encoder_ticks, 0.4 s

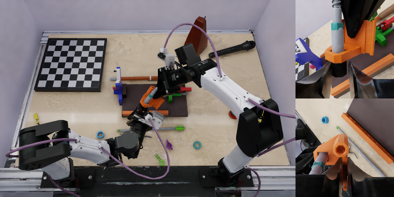R joints 27 92 73 -37 -39 14, 276 -38 169, 10 75 -65, 45 -62 -64, 7. L joints -77 91 28 63 -59 28, 229 13 157, 95 -30 0, -27 -84 -47, 25. Camera -165 -13 957, 48 1 -88, 0 -100 -1
2353,3100,2882,1624,1607,2212,7,1175,3084,2364,2768,1380,2367,25

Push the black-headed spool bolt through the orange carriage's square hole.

2368,3091,2860,1647,1631,2235,0,1175,3084,2364,2767,1378,2366,13
